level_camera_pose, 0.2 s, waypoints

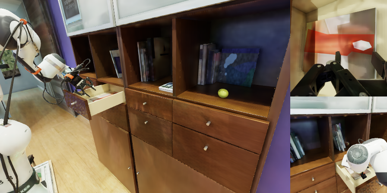R -395 308 930, 68 74 1, -59 54 -60, 57. Camera 252, -3 36 93, 100 7 0
R401577482568574501441554440057

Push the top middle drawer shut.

R400569481568573501442555439056
